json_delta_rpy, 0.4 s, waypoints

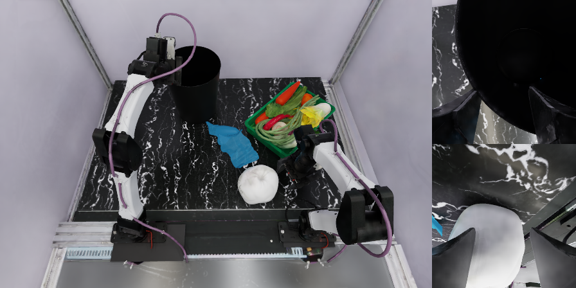R 172 -237 83, 1 7 -100, -90 -43 -4, 69. L 521 192 262, 75 -10 -65, -13 -99 0, 60. Camera -183 8 936, 52 1 -86, 0 -100 -2

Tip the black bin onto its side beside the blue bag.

{"right": {"position": {"x": 6.0, "y": -6.0, "z": 12.0}, "rotation": {"roll": -2.9, "pitch": -2.1, "yaw": 5.6}}, "left": {"position": {"x": -30.0, "y": -40.0, "z": 50.0}, "rotation": {"roll": -0.4, "pitch": -2.7, "yaw": -8.7}, "grip": 0.70}}
